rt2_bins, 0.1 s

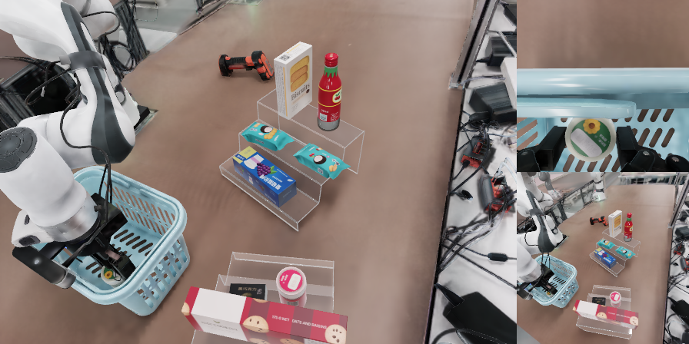R 397 -446 83, -3 -1 -100, -99 10 3, 53. Camera 883 -598 734, -36 57 -74, 90 41 -12

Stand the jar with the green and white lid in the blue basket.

0 128 128 126 129 127 128 203
